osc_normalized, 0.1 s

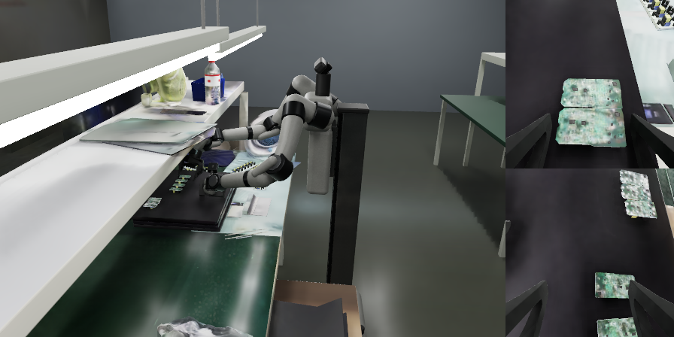R 569 30 131, 19 72 -67, 97 -4 23, 67. L 434 49 77, -2 -85 -53, -100 2 0, 67. Camera 30 1851 855, 12 -93 -34, -99 -13 0

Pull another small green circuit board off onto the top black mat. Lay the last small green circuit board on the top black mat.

[-0.162, -0.030, -0.018, 0.051, 0.086, 0.013, -0.51, 0.000, 0.000, 0.000, 0.000, 0.000, 0.000, -0.51]
